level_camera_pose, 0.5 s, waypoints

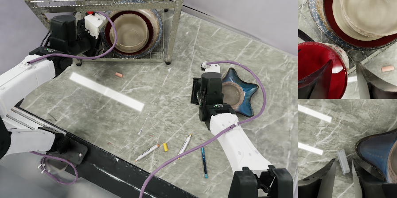R 194 750 201, 6 79 62, 100 -4 -5, 31. L -206 657 375, 39 63 67, 80 13 -59, 44. Camera 777, -1 97 23, 100 1 0
R549687300506579562600496495031 L448664344539563567580513441044

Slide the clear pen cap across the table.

R548690300504578562600500494030 L448664344539563567580513441000
